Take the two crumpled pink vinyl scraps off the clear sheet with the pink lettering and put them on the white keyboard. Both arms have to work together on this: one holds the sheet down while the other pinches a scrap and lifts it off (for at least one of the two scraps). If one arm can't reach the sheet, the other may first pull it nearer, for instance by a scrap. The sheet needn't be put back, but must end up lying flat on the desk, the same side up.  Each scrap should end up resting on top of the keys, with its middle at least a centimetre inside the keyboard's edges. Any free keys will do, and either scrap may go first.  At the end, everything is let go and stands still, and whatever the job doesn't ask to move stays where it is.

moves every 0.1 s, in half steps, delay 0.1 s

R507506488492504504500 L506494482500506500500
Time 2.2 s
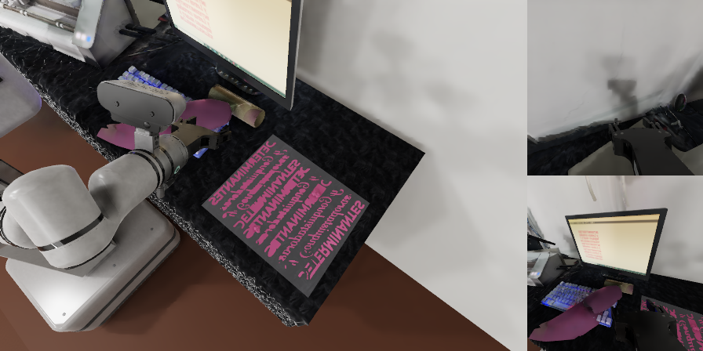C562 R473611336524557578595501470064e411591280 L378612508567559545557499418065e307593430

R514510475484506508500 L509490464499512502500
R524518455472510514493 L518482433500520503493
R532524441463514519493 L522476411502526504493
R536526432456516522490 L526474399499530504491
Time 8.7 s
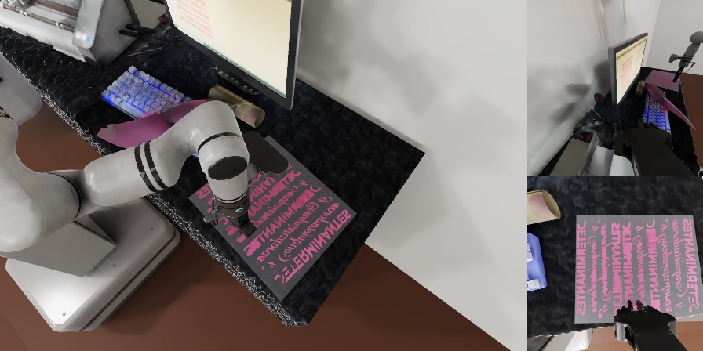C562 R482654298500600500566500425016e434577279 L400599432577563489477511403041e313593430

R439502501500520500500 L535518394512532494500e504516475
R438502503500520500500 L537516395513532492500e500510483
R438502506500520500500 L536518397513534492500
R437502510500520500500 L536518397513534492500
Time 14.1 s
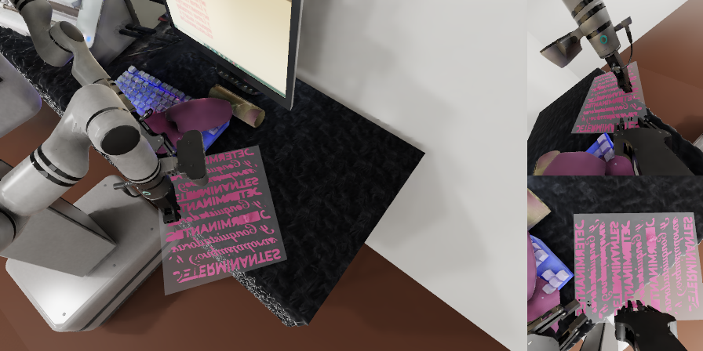C562 R449655306500600500522500403016e410587275 L442650334557563447418547468040e366568409

L499504502
L499504502
L499504502
L499504502
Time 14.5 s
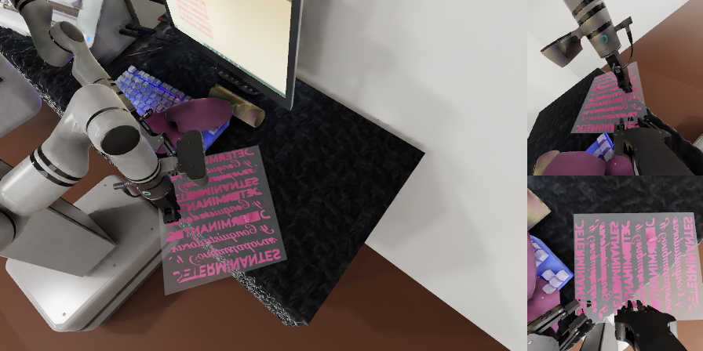C562 R449655306500600500522500403016e410587275 L442650334557563447418547468040e366568409

hold
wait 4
R500490500
R500482500
R503476500
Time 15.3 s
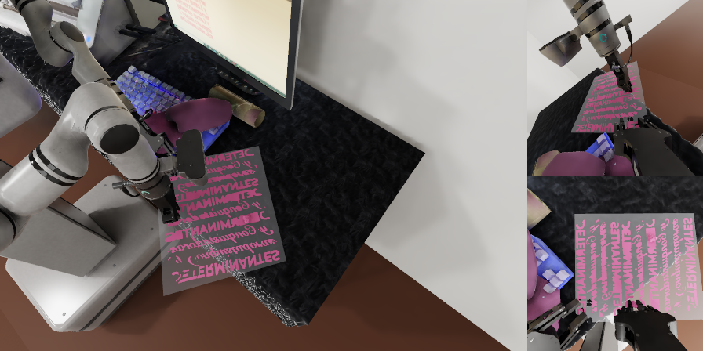C562 R449653306499600500522500402016e411586274 L442651334557563447418547468040e366568409

R503472502
R503470502
R502470504e517472480
R502484504e510476483
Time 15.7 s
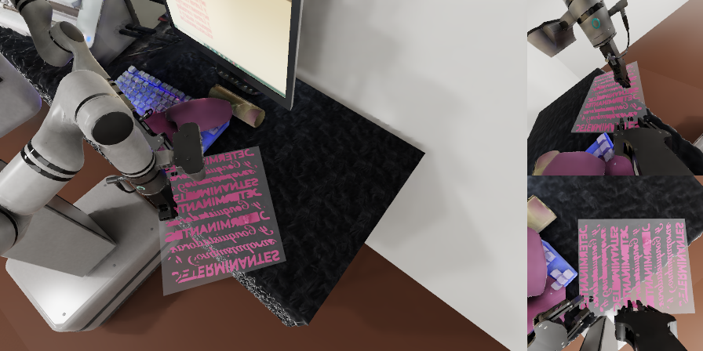C562 R449648306499600500522500402016e413585273 L442651334557563447418547468040e366568409

R501494498
hold
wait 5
R506484512
R508466523
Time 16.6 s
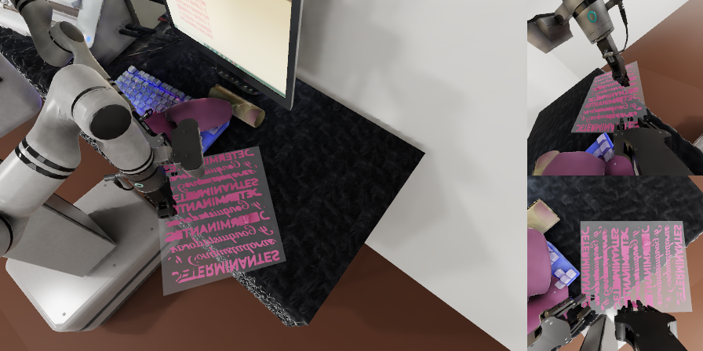C562 R449646306499600500521500402016e418581272 L442651334557563447418547468040e366568409

R515440546
R519424562501496498500e597454521
R529436587501492498500e611450539
R533454595498492499500
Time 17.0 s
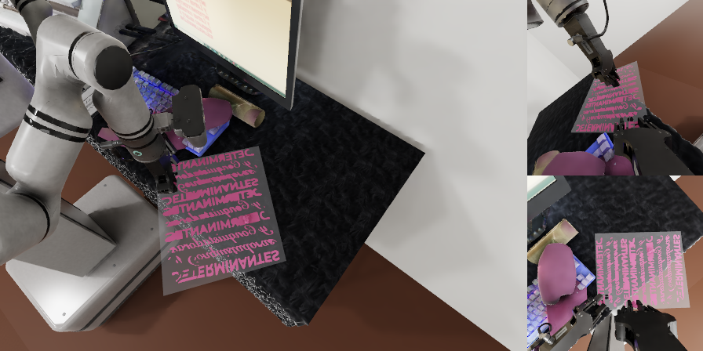C562 R452634319499600500521501402016e432577279 L442651334557563447418547468040e366568409

R534474611500492497500
R530488616501494498500
R512494620501494498500e564474588
R497496620e554470591
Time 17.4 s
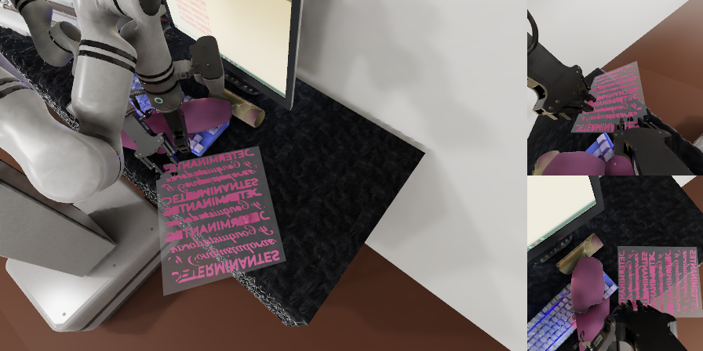C562 R457631341499600500524500403016e448574297 L442651334557563447418547468040e366568409

R473496612501494498500
R452498607501494498500
R429500597503494500500e513496595
R421502591503494500500e507490593
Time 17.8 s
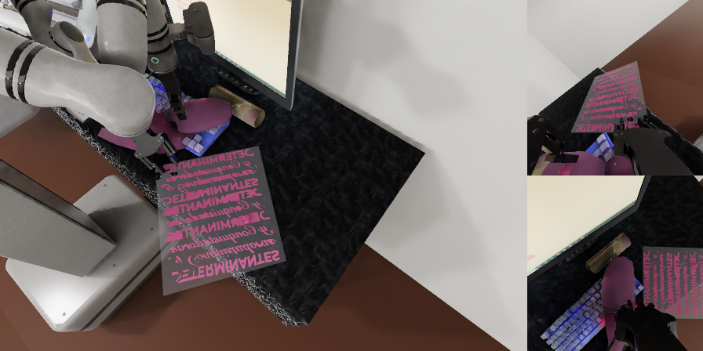C562 R450630360500600500525500403016e454572314 L442651334557563447418547468040e366568409

R424510581500492500500
R432518574
R444532561
R454544548e488506539
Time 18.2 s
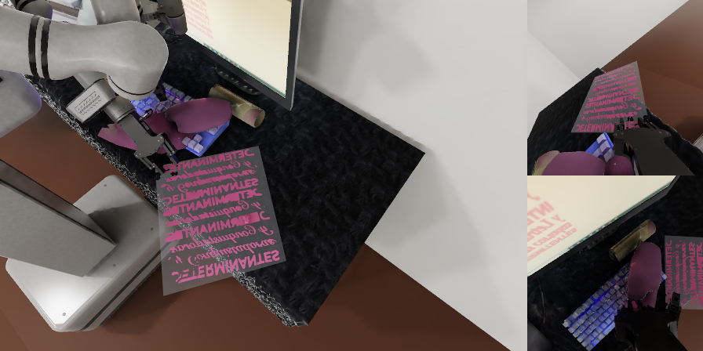C562 R435634377500600500528500404016e453572331 L442651334557563447418547468040e366568409

R469538532e494498521
R482526524
R492514511
R495504504
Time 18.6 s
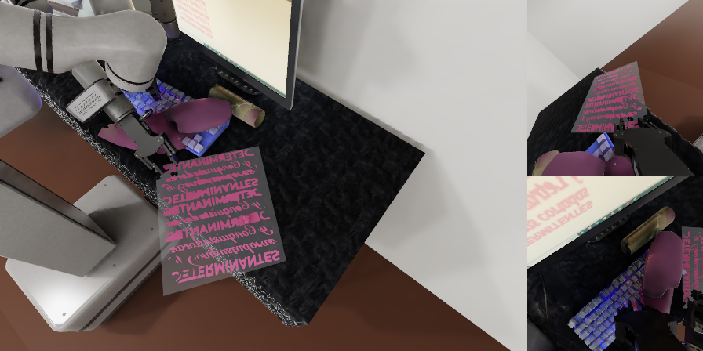C562 R430640381500600500528500404016e451573336 L442651334557563447418547468040e366568409

hold
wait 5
R500514500
R500526500
R500526500
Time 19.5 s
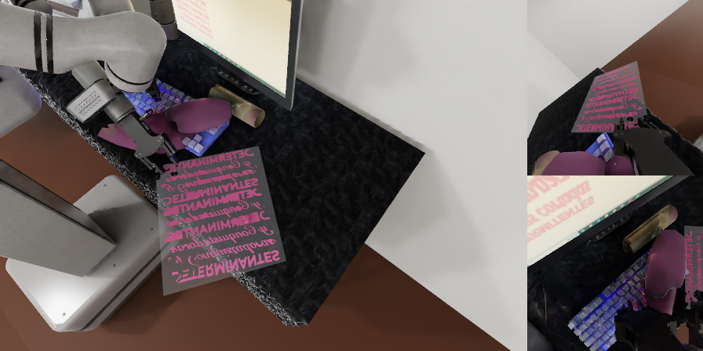C562 R430643381500600500529500404016e450574336 L442651334557563447418547468040e366568409

R500520500
R500514500
R498512499
R500508500
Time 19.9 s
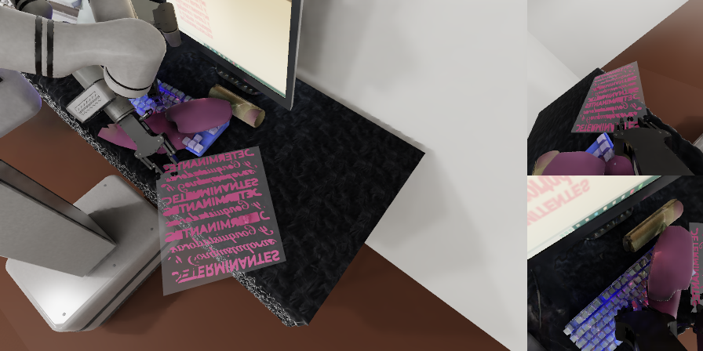C562 R430646382500600500528500404016e449576335 L442651334557563447418547468040e366568409

R500504497
R501502498502500501518
R500500500500500500518
R502500501500500500512
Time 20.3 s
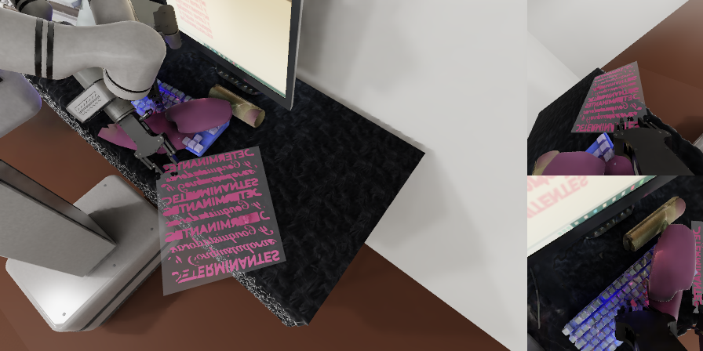C562 R430647381500600500529500404031e449576334 L442651334557563447418547468040e366568409

hold
hold
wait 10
R501480498
R500460497
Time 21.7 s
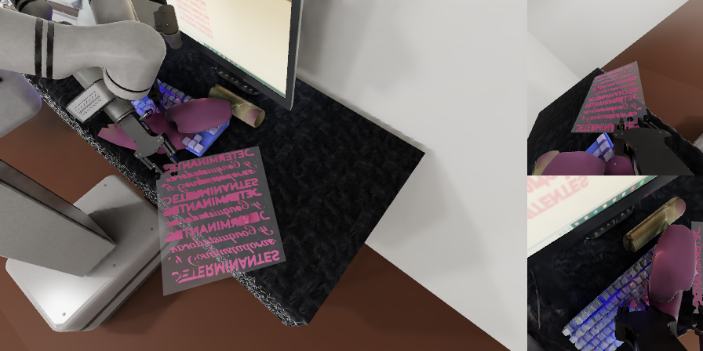C562 R430645381500600500528500404032e450575334 L442651334557563447418547468040e366568409

R518440476501500496500
R535430454502500491500
R557446431501502488500
R565462417502502487500
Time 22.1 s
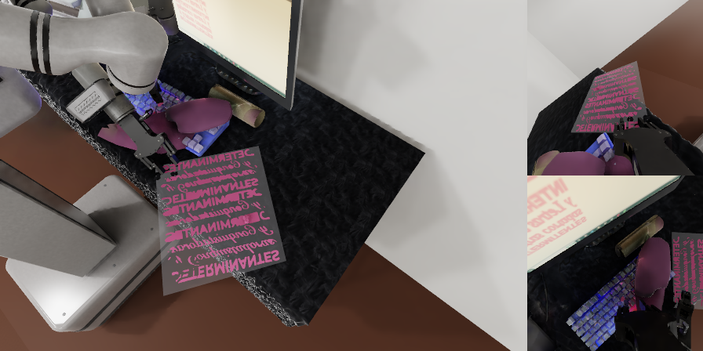C562 R436633374504600503529501404032e454569327 L442651334557563447418547468040e366568409

R571482406501504486500e524456388
R572494404502504484500e513456377
R574496403502504484500
R572498404502506484500
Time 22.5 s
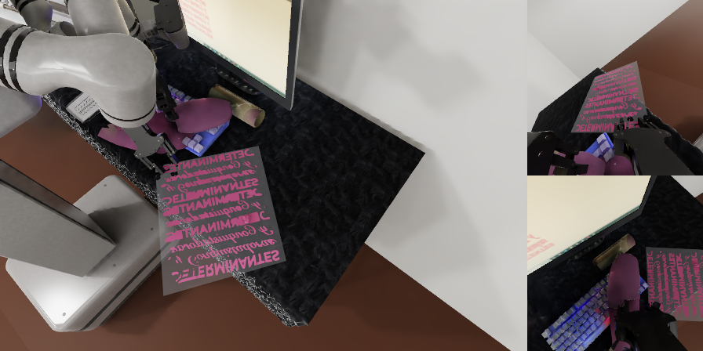C562 R450630356515599505528501404032e455562305 L442651334557563447418547468040e366568409

R571500403502506484500
R569500402504504485500
R570502400502506487500
R569504399501506488500e419480399
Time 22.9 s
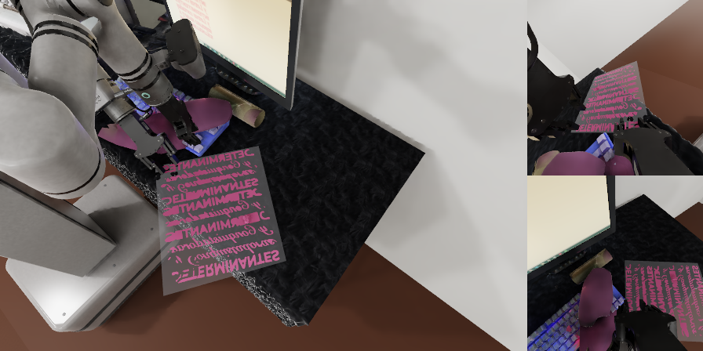C562 R465630338525596509527502404033e446557280 L442651334557563447418547468040e366568409

R566504399500506490500e414486415
R563508400500508490500
R562512404503506490500
R564516405504506488500
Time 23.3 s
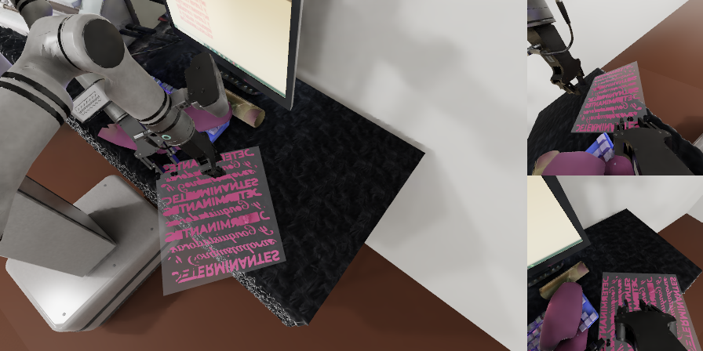C562 R480630318534594509526500403033e430554265 L442651334557563447418547468040e366568409

R551542419502506494500
R542566431
R525572461502502501505
R513568480502504501505e487554510
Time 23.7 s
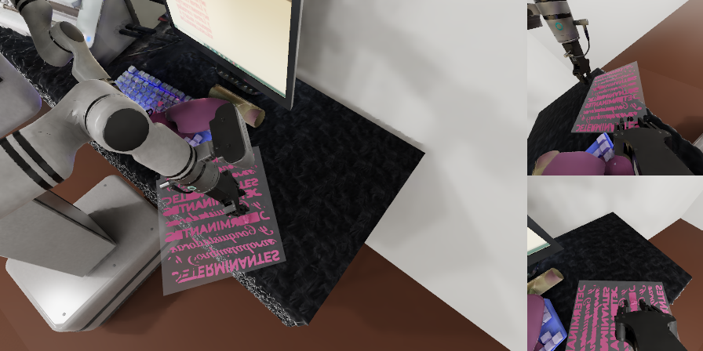C562 R490641304537592508523499403034e421558261 L442651334557563447418547468040e366568409

R504554498e490548513
R499540504
R498520506
R499506504
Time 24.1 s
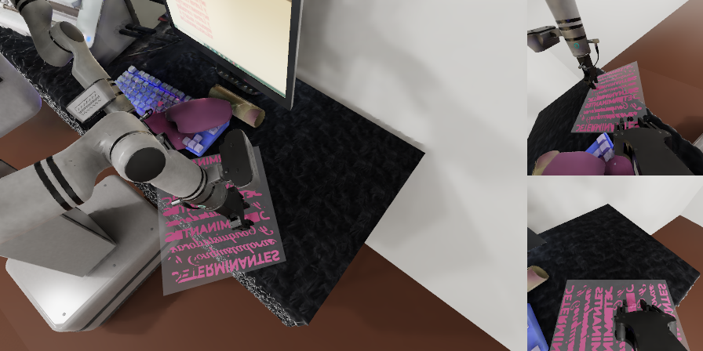C562 R490649303537593509522500403037e420564263 L442651334557563447418547468040e366568409

R499502504
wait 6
R500504500
R500508500
R498510499
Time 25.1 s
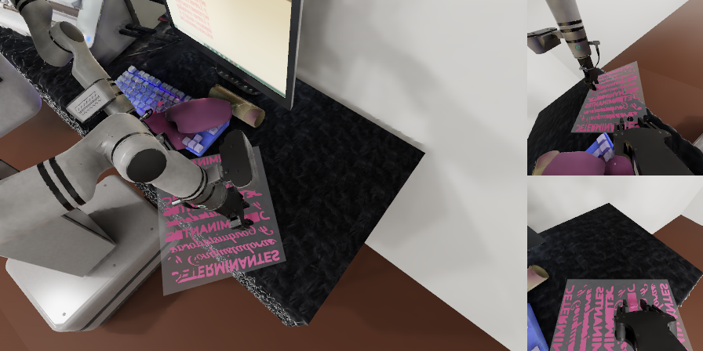C562 R490650303537593509523501403037e420565263 L442651334557563447418547468040e366568409

R498508499
R500508500
R500510500
R500510500
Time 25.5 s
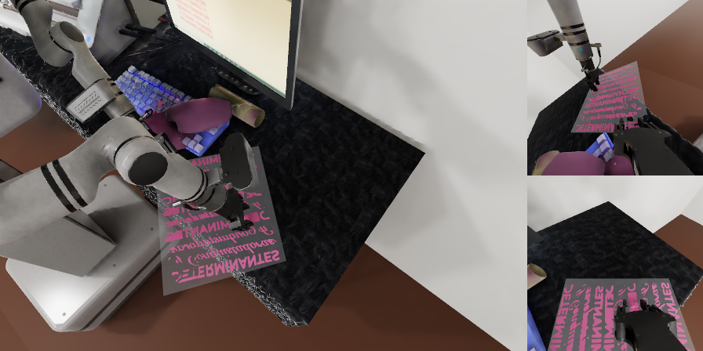C562 R490652304537593509523501403037e420566263 L442651334557563447418547468040e366568409

R500510497
R501510498
R500508500
R500508500
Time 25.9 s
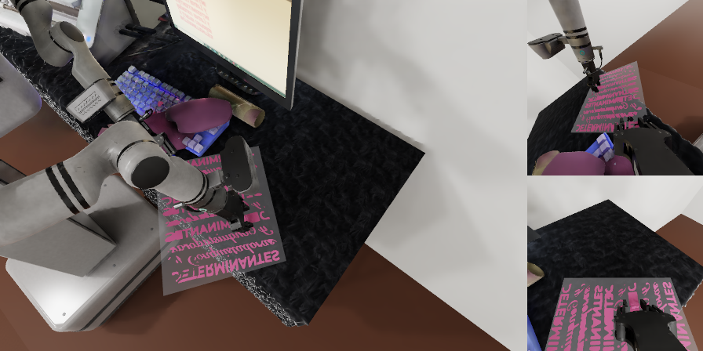C562 R490654304537593509523501403037e419567264 L442651334557563447418547468040e366568409

R500510500
R498508499
R500500500
hold
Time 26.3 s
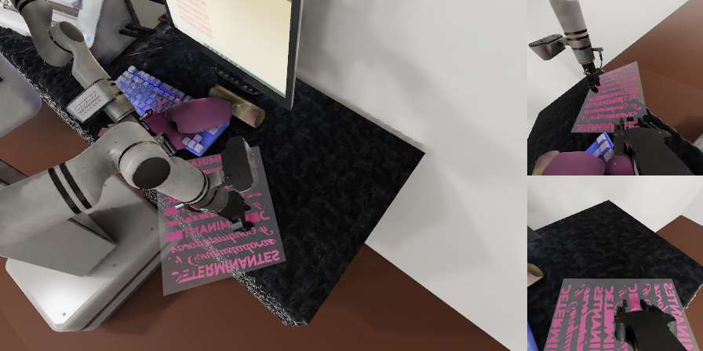C562 R491654304537592509523500403037e419568264 L442651334557563447418547468040e366568409

hold
hold
R500502500
hold
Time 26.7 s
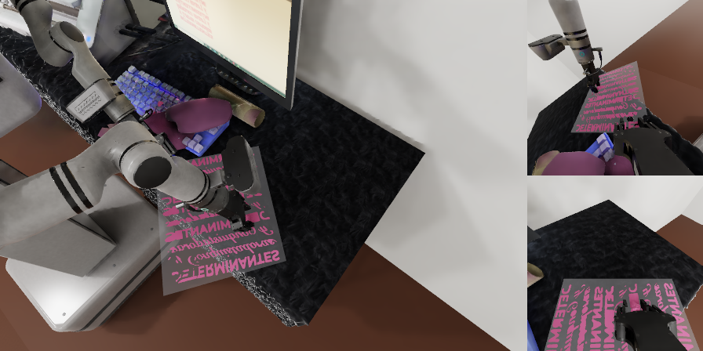C562 R491654304537593509523501403037e420568264 L442651334557563447418547468040e366568409

R498502499501500498478
R498502499501500498478
R498502499498500499485
R500500503500500500495
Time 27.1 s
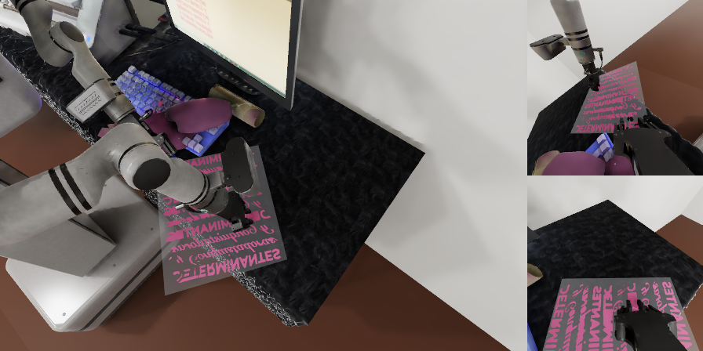C562 R491654303537592509523500403021e419568264 L442651334557563447418547468040e366567410

R500500503500500500495
R499498502500500500495
R500498500500500500505
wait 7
L498482503
L496462505
R518500509 L495440514
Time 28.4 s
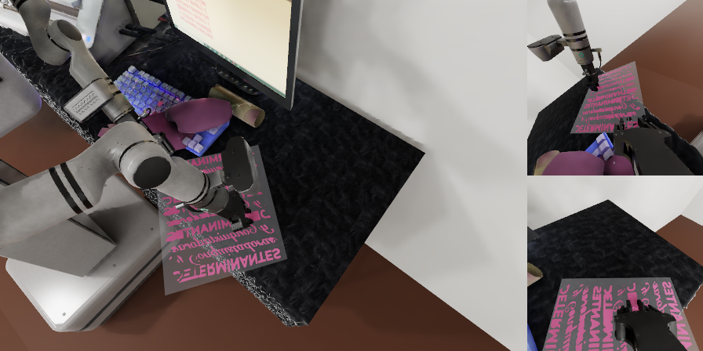C562 R491654304537592509523500403021e421568265 L441648334556564447417546468040e366565413

R538498516 L492432521
R562496524 L473424540
R570498523 L457418557
R572496527 L457424563
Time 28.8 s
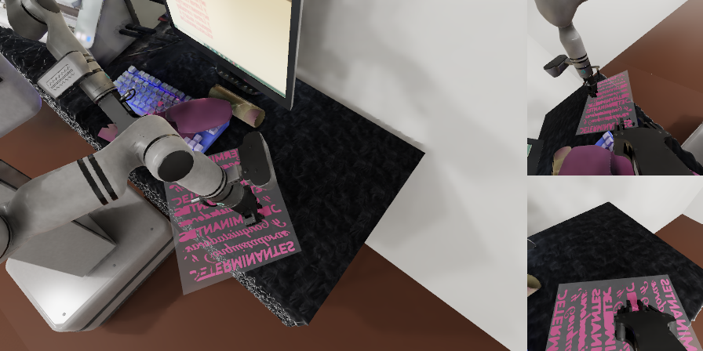C562 R501654308537593509522501402021e428569270 L433633340555564446417546469040e363559424

R570498527 L464432561
R571500529 L476450542
R571500529 L487464530e473488532
R555500524 L495480514e484502518
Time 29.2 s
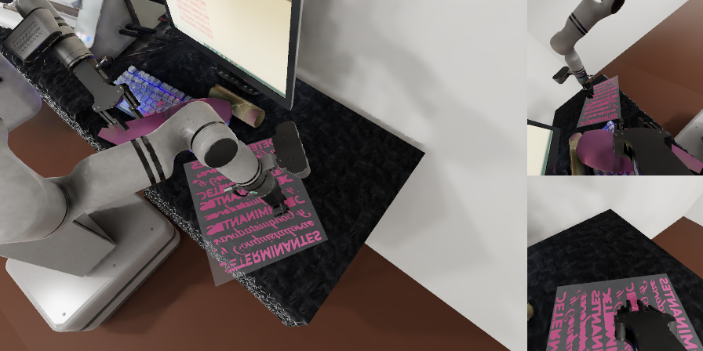C562 R515654313537593509522501403021e439570278 L426624349556564447417547469040e357553435

R540500517 L501490506
R521500506490500497500 L503494500
R506498502482500494500 L504492498
R502498501476496495500 L504494498
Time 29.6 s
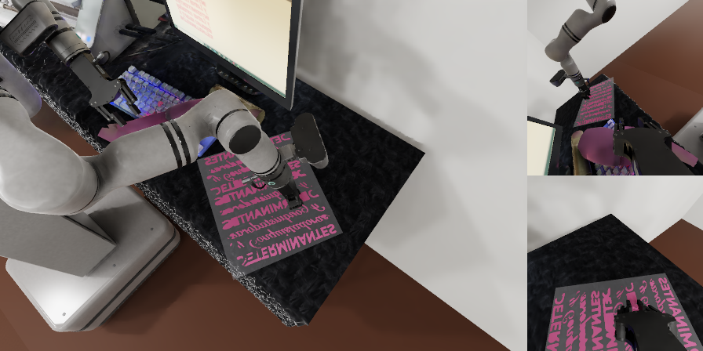C562 R519654316539592504522495402021e444570285 L426623349556564447417547468040e355553437

R504498498475498494500 L504494498
R503496500473498492500e512516531 L503494500
R501496498472498494500 L501496498
R502490501485498496500
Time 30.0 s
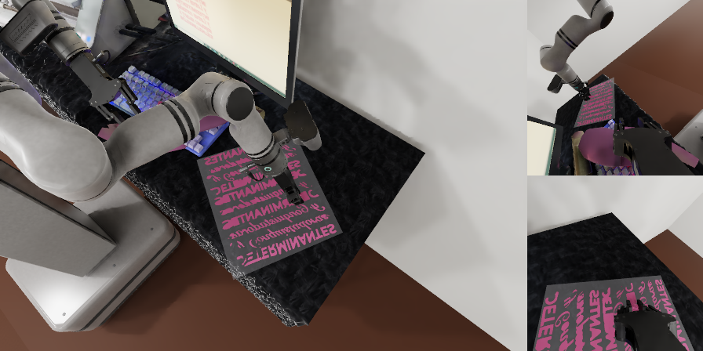C562 R519653315542590487522476405021e446571289 L427623349557563447418547468040e355553437

R502482501
R505472494
R505464494
R505466494
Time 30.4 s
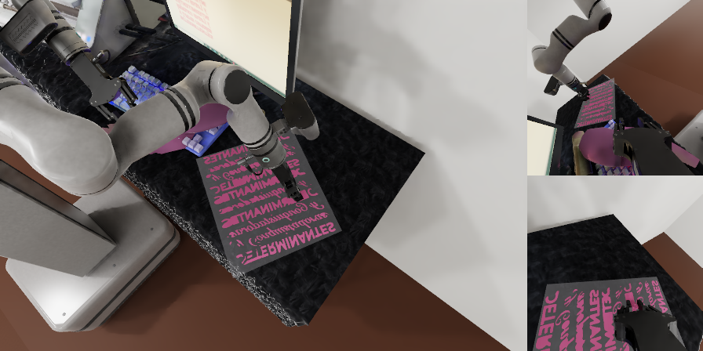C562 R519649316542590487523475406021e448570290 L427623349557563447418547468040e355553437

R505472494
R503486492 Le496510502
R505494494 Le496510502
R504498495
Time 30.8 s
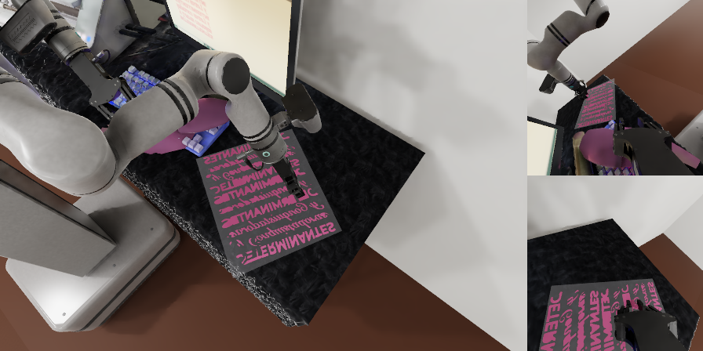C562 R519646316543590487523475406021e448568289 L427622349557563447418547468040e355554437

R504498495
R504498495
R504498495
R504498495
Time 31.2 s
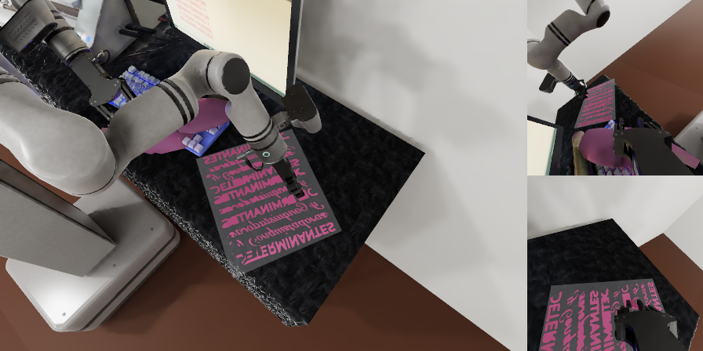C562 R519646316543589487523475406021e448568289 L427622349557563447418547468040e355554437

R502498497
hold
hold
R491484506499500502500
R480468513500500503500
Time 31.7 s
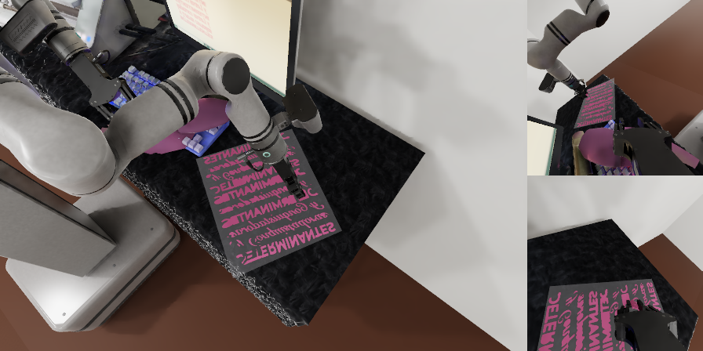C562 R518645315542589485522474406021e448567289 L427623349557563447418547468040e354554437

R463444532504500505500
R447430540504500508500
R432442554504498511500
R420462560503498512500
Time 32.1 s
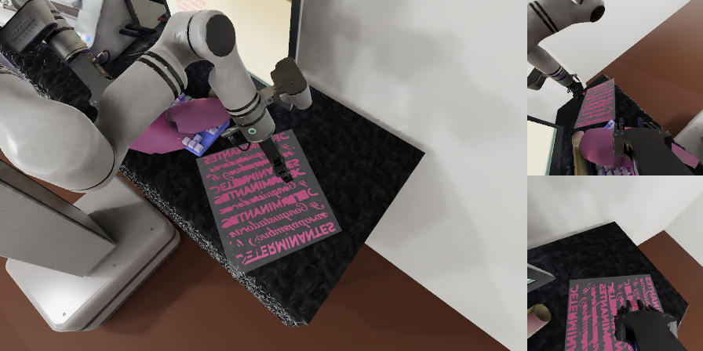C562 R508633323538592488522478405021e450564290 L427623349557563447418547468040e354554437

R409482567504496515500
R410492570506496515500
R406500572506498515500e507528543
R404500570504498515500e509528552
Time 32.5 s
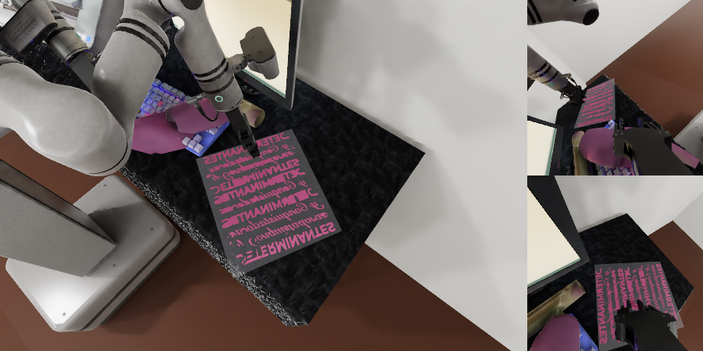C562 R490630336528596491524483404021e453565296 L427622349557563447418547468040e354554437

R403502575505496516500
R405502573506494515500
R404502570505496514500
R403502569505496514500e510502560
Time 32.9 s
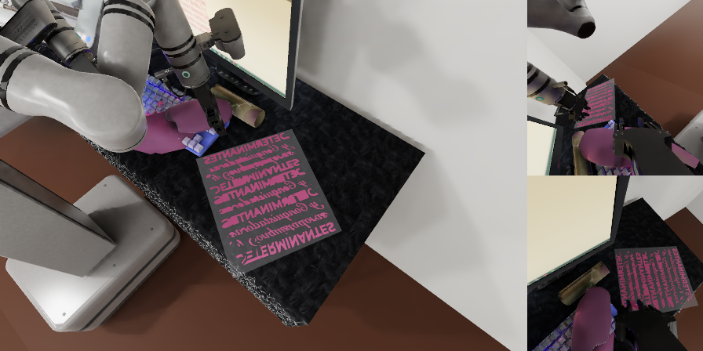C562 R471630350519598494525489404021e454569307 L427622349557563447418547468040e354554437

R401502571505496514500e511494561
R405500569503494512500
R404500570503494512500
R401502571503494512500
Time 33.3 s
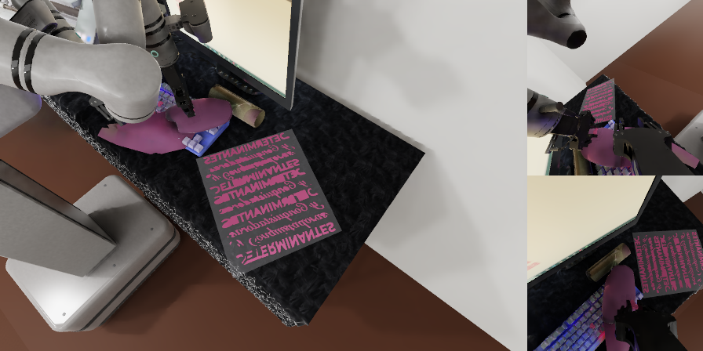C562 R452630364510599497526494404021e455570320 L427622349557563447418547468040e354554437

R400502570504496511500e493496572
R401504568505496514500e493488570
R416510562504494511500
R423520555504496508500
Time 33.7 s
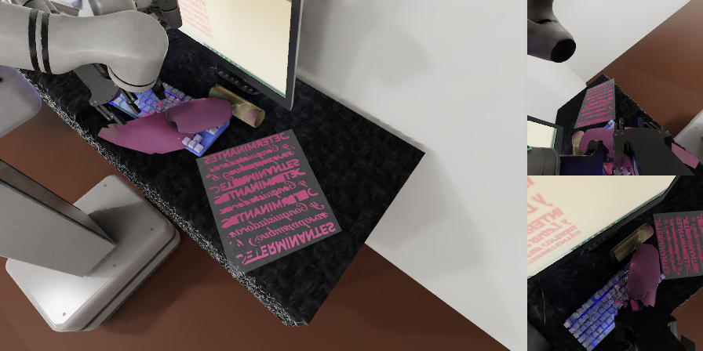C562 R433631377502600500527499404021e452571334 L427622349557563447418547468040e354554437

R436534545
R448546536e482506534
R463538522e490498523
R477524518
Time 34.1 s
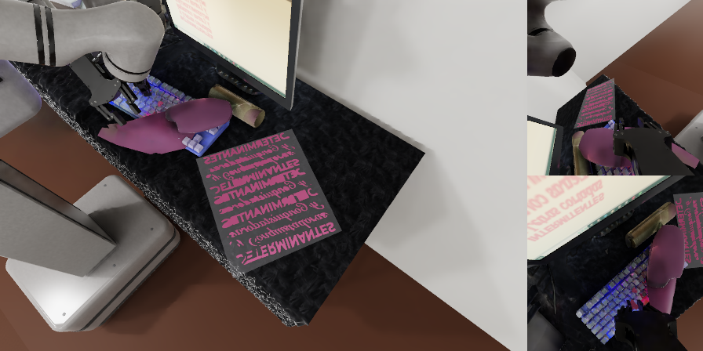C562 R423639384500600501528501404021e449573341 L427622349557563447418547468040e354554437

R488512509
R493504502
hold
hold
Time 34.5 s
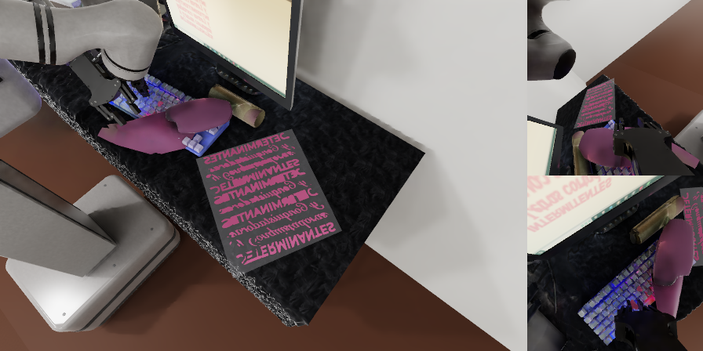C562 R422641385500600501528501404021e448574342 L427622349557563447418547468040e354554437

R497514500
R497524500
R497524498
R498518499
R498514499
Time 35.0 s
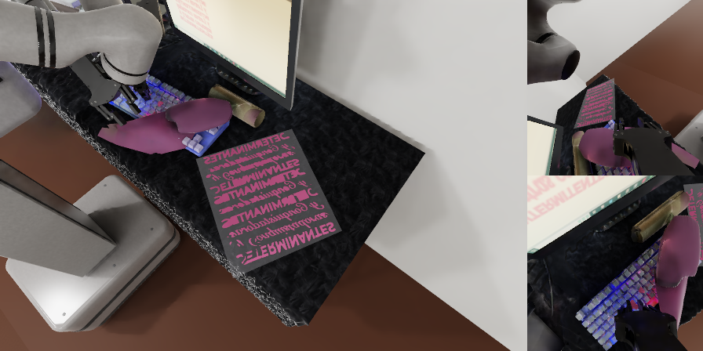C562 R422645385500600501528501404021e447575341 L427622349557563447418547468040e354554437

R497512500
R497508500
R498504499
R498502499499498502514
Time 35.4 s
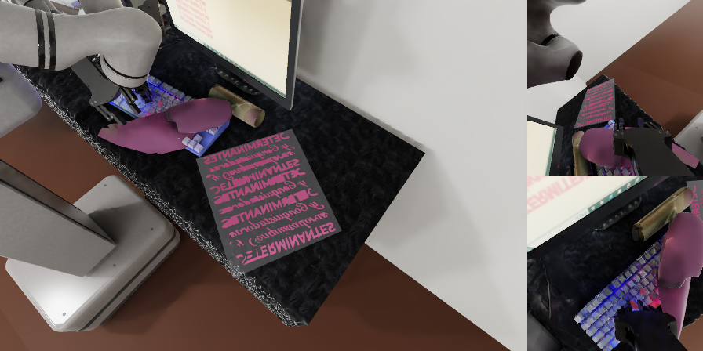C562 R422646386500600501528501404021e447576341 L427622349557563447418547468040e354554437

R498502499499498502513
R498500499500500500509
hold
hold
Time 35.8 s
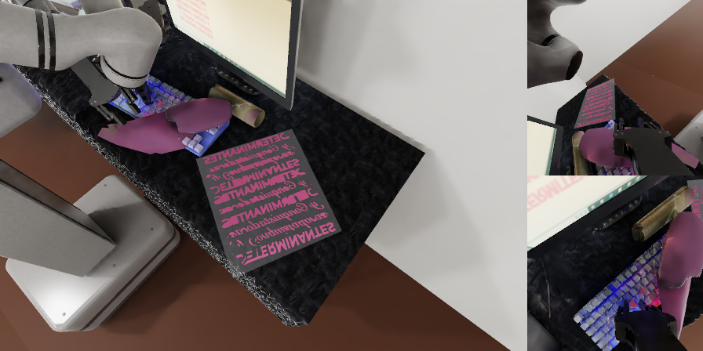C562 R421646386500600501529501404032e447576341 L427622349557563447418547468040e354554437

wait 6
R500484500
R500468500
R503442500
R506426495
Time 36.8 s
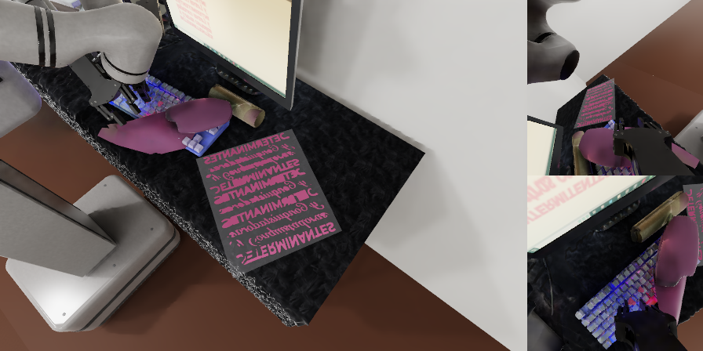C562 R421640385500600501528501404032e448573342 L427622349557563447418547468040e354554437

R518430489
R523440482
R522458484e528450489
R514472491e527450488
